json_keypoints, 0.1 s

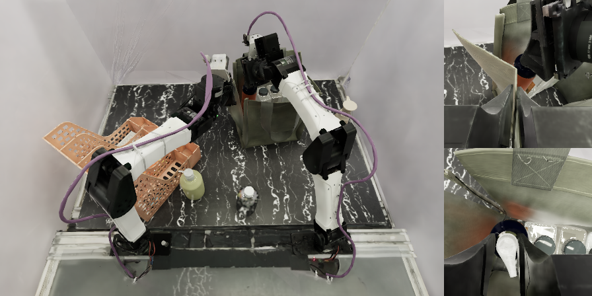R 524 -79 237, 71 31 -63, 39 -92 0, 27. L 445 -11 282, 92 -35 -18, -31 -92 23, 3. Camera -125 10 846, 51 2 -86, 0 -100 -2
{"right": {"points": [438.4, -115.9, 312.5, 514.5, -57.4, 236.7, 532.9, -100.4, 236.5]}, "left": {"points": [334.5, 31.8, 303.7, 440.9, -21.3, 284.5, 448.1, -0.1, 279.2]}}

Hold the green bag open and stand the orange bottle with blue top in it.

{"right": {"points": [439.9, -119.5, 277.2, 522.2, -71.9, 203.2, 530.2, -90.2, 203.1]}, "left": {"points": [334.5, 31.8, 303.8, 441.4, -20.0, 284.2, 447.6, -1.5, 279.5]}}
